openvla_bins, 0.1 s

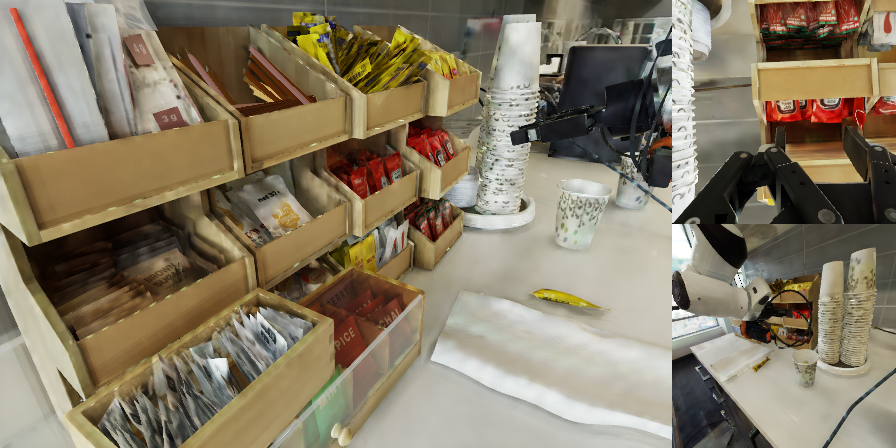R 289 -140 639, -78 10 62, -56 32 -76, 54. Camera 375, -2 -91 -42

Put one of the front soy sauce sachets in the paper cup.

119 128 128 130 125 130 158
